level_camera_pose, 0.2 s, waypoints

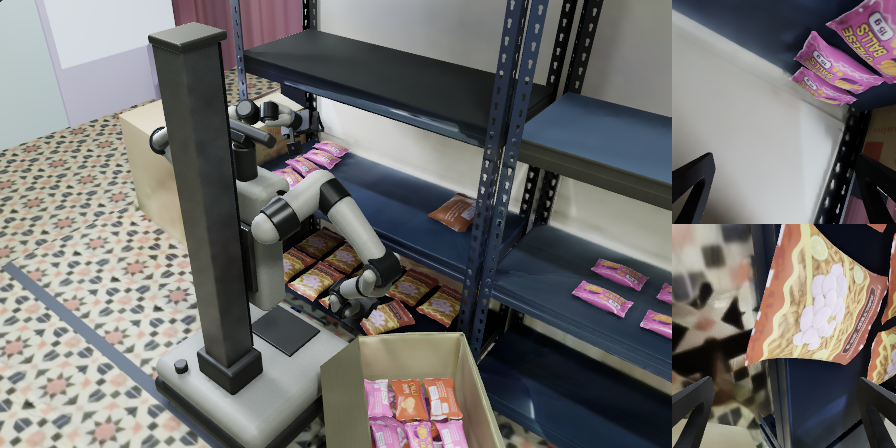R 98 1354 1422, 37 83 41, 57 -55 61, 88. L -85 837 1756, 49 64 59, -87 37 32, 89. Camera 1592, 0 56 83, 100 0 0
R525839605537583541557445561088 L479709689549564559413537532089

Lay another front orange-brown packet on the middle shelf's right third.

R523841608539582541557443560090
